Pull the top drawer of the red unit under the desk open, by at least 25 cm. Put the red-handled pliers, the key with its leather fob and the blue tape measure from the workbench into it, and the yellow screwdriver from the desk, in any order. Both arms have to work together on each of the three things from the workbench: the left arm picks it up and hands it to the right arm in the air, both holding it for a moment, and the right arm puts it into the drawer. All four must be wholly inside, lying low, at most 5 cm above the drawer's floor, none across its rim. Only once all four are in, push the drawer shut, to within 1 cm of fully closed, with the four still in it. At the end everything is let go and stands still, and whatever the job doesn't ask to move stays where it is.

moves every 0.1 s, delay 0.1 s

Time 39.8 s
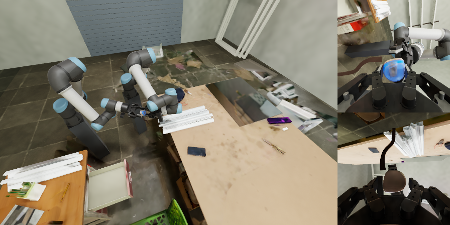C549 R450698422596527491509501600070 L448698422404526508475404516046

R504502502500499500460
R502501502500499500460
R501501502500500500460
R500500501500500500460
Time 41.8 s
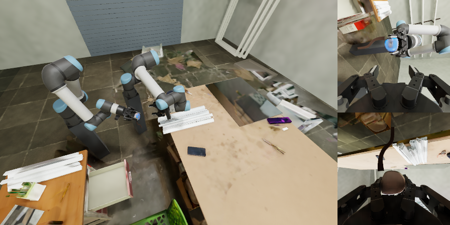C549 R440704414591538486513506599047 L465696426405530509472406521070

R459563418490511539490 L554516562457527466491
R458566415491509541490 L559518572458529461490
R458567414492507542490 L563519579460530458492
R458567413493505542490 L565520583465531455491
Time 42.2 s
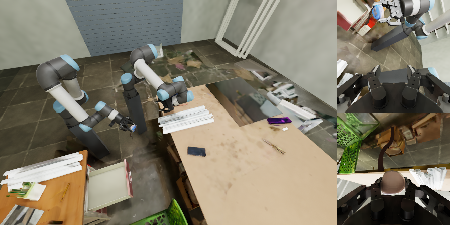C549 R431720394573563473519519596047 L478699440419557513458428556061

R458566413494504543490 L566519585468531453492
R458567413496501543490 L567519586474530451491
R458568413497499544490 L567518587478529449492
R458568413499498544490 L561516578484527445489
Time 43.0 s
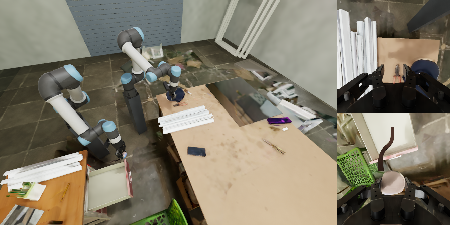C549 R412753353514594468499533594047 L507709477495600505466493594044

R459567414510490544490 L529550542499505484500
R460565416512489542490 L518548528500503492500
R461563419514489540490 L511544518500501496500
R465555428514490535490 L505531511
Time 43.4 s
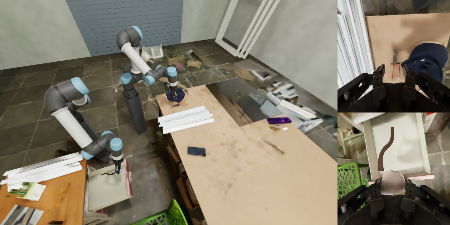C549 R403769332481595474481522596047 L514719488513599504471500596043

R469549437513491530490 L502521506
R476537452510493523490 L501512504
R481528464508494517490 L500507503
R488518477505496511490 L500505502
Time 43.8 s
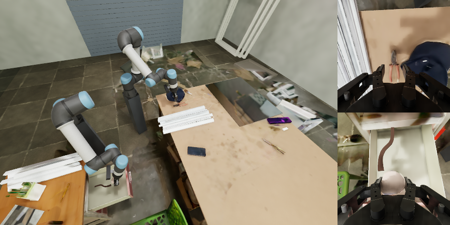C549 R395782315457588482469504595047 L515724489514599504471500596043

R492510486503498506490 L500504502
R496505493502499503490 L500503502
R497502496 L500502501
R498501498
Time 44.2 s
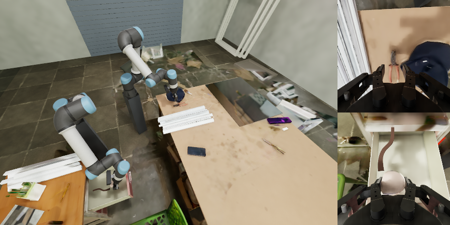C549 R394785312453587483467500594047 L515725490514599504471500596043

R499501499
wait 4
R499505499 L500505500
R498510498 L501511500
R494526496 L503528500
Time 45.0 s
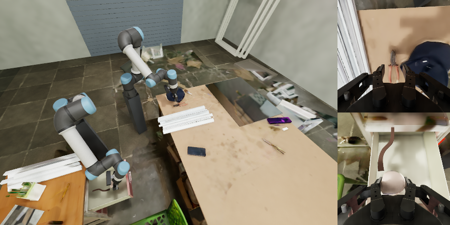C549 R393786312453587484467500594047 L515726490514599504471500596043

R491540494 L505544501
R488556492 L506551501
R485568490 L506553501
R484575489 L506548501
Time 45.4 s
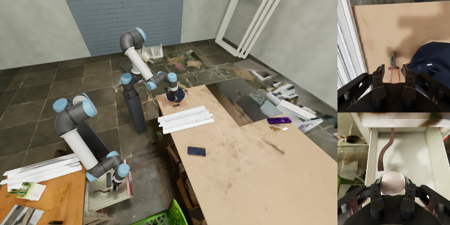C549 R392794311453587484467500594047 L517734490514599504471500596043

R483579489 L505542501
R485572490 L504535501
R486563491 L503530502
R489552493 L502521501
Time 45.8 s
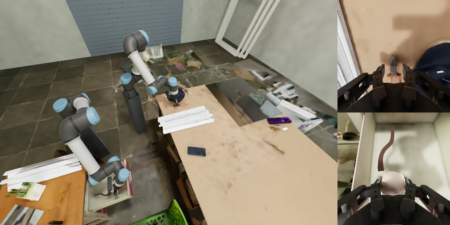C549 R388812308453587484467500594047 L518744490514599504471500596043

R490544494 L501514501
R492535496 L501508501500500501460
R493529497 L500504501500500501460
R495520498 L500502501500500500460
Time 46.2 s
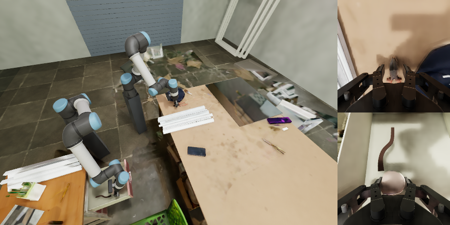C549 R385823307453587484467500594047 L518748490514599504471500596043

R497512498
R499507499499500500514 L501500500500500500470
R500503499499500500512 L501499500500500500479
R500501499499500500512 L500499500500500500479
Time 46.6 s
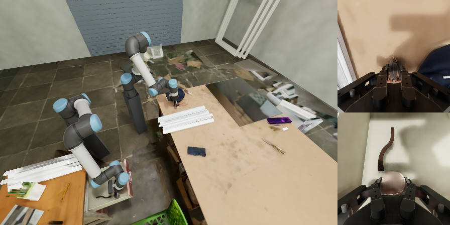C549 R384827306453587484467500594047 L518749490513599504471500596021

R501500500500500500512 L500499500500500500479
R501500500500500500512
hold
hold
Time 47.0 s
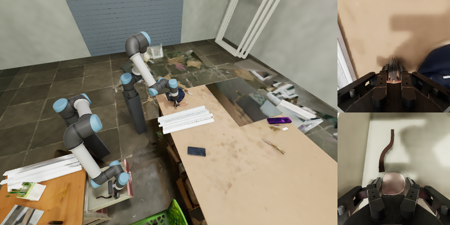C549 R384827306453586483467500594059 L518749490513599504471500596021

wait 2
R502494502 L500493499
R504488502 L500487499
R509469504 L500469499
R514450504 L501452499
R520428507 L499431496
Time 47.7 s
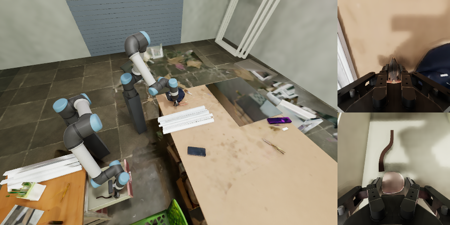C549 R385825307452586484467500595059 L518746491513599504471500596021

R525411509 L497414494
R529401517 L486409481
R531396524 L476409469
R531401535498501496500 L470428464499487507490
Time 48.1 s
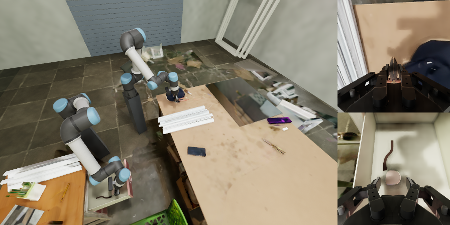C549 R390807309452586484467499595059 L517728489513599504471499596021

R531407543496502493500 L467446462499473515490
R528420548488506479500 L466465462501458523490
R527432551482511467500 L466477463504446529490
R528434561479513457500 L462486457509440532490
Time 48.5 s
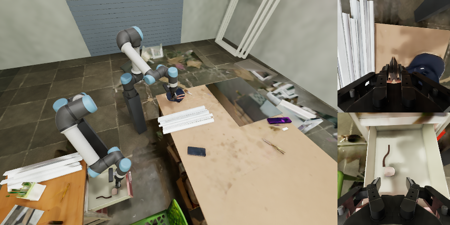C549 R397785318458589482469505595059 L510714480501600505454496589021

R530432571479514452500 L458492452513436533490
R531428580481513449505 L453496446520435532490
R533424587484512448505 L449498442526435531490
R533423591487509447506 L447499439533437530490
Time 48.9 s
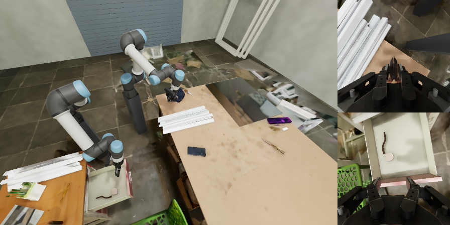C549 R405770334490594469487530595059 L500712470471595507421472554021

R533422593490507447506 L446500438538439529490
R533421594494505447500 L447500438542441527490
R533420594496502447500 L447500438546443527490
R533420594499500447500 L448500439550446524490
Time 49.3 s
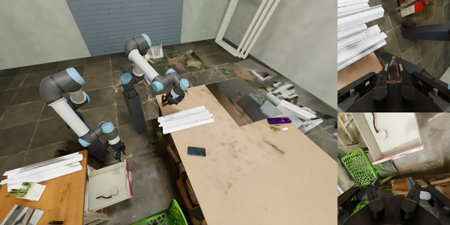C549 R414751358532586460512539591065 L486712454441580510419442490021

R533420595501498447500 L449500439554449523490
R532420595503494447500 L450500440557452522490
R531420596505492448500 L450500441560454521490
R531419596506489449505 L453501444560459519490
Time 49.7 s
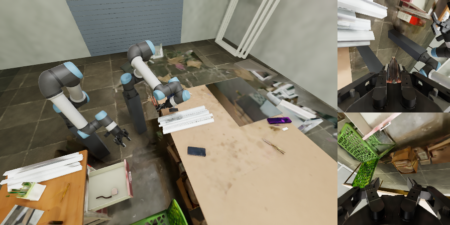C549 R421735378563567461525531592065 L475711441423563512444443440021

R530420597507487450505 L455501447559463518490
R529423595509484454506 L462501454552469515490
R527426593509481456506 L467501460546474513490
R524435583508481462500 L475502469535481510490
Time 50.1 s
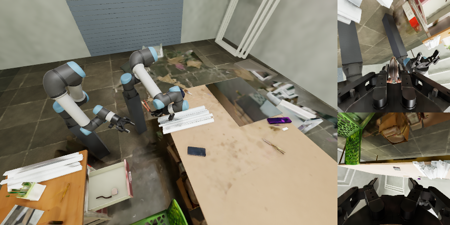C549 R430714403590534473524513596070 L464711428410542511479479405021

R520442574507482467500 L481502476527486508490
R515456557506486475500 L488502484517491505490
R511467543504489482500 L493502490510495503490
R507479527503493488500 L496502494505497501490
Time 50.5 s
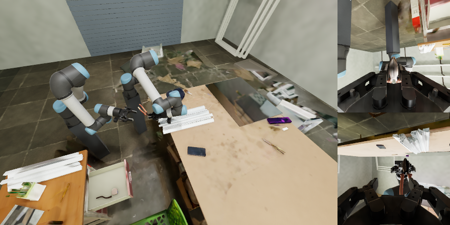C549 R434702418598512487513503599071 L460711423407535508490497401021

R504487516501496493500 L498502496
R502493509501498496500 L498502498
R501496505 L499502498
R500497502 L499502499
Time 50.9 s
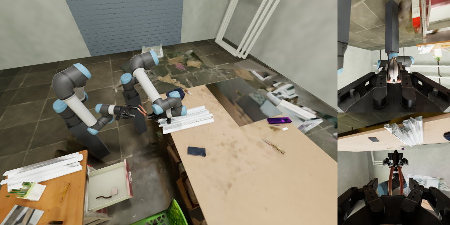C549 R436698423599505491509500600071 L459711422406534508492500400021

R500498501 L499502499
hold
hold
hold
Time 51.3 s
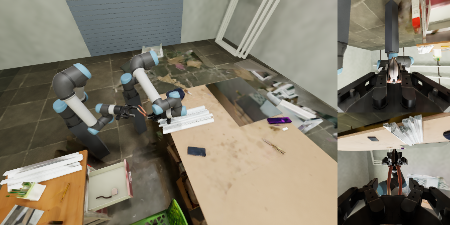C549 R436698423600504491509499600071 L459711422406534508492500400021

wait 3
R505501500
R510502500500500499500
R522504500500500498500
R532506500500500497500
R539506499
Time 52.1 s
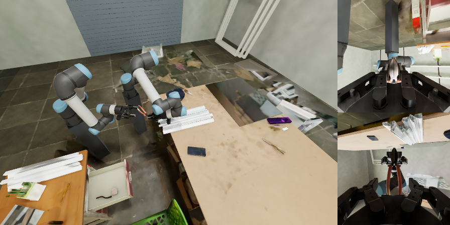C549 R438698423600503492508500600071 L459712422406534508492500400021

R542505498
R538504498500500499493
R533503497500500499493
R523503498500500500485
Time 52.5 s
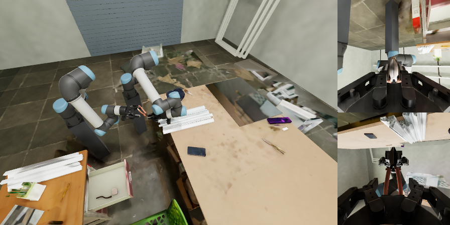C549 R448698423600501492508500600071 L459712422406534508492500400021

R515503498500500500485
R508503499500500500460
R504503499500500500460
R502503499500500500460
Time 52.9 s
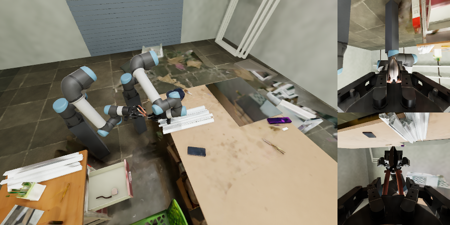C549 R452698423600500492508500600057 L459712422406534508492500400021

R501502500500500501460
R501502500500500501460
R500502500500500501460
R500502500500500501460
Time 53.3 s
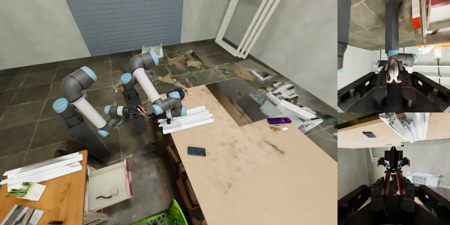C549 R452699423600500492508500600043 L459712422406534508492500400021

R500501500500500500460
hold
L500499500500500500525
L500499500500500500525
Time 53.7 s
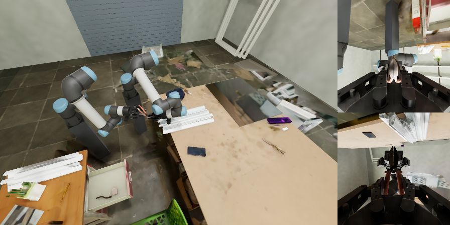C549 R452699423600500492508500600043 L459712422406534508492500400021

L500499500500500500525
L500499500500500500525
R493501500 L506497499500500500521
R486501500 L513495499500500500505
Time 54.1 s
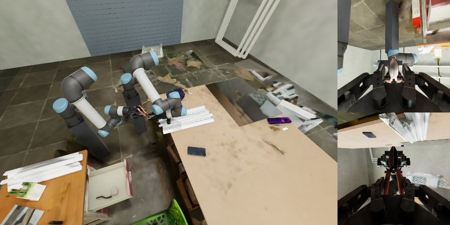C549 R452699423600501492508500600043 L459712422406534508492500400044

R470507493 L531490501
R455512486 L548486504
R454520475498506510490 L562486518498501498500
R456527467496512521490 L570487531495502496500
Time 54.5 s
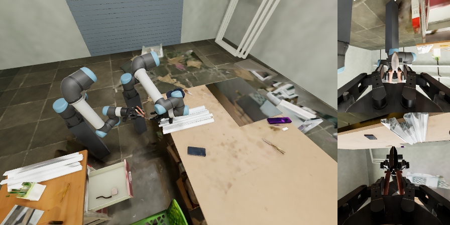C549 R446702422600502492508500600043 L465709422406534508492500400046

R457541450493516532490 L570493548487503490500
R457552437492519539490 L567498560479505484500
R455562425491519545490 L566502572476506479500
R452568419491518548490 L566504580474507476500
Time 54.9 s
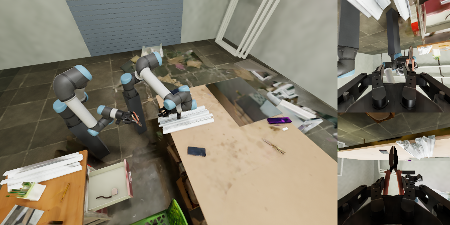C549 R436713409594527478521509597043 L483707434410543506489489401046

R450571415491515551490 L567504586475507475500
R449572414492512553490 L568504590477507474500
R448572414494508555490 L568504592479507473500
R448571414495506556490 L568504592482507472500
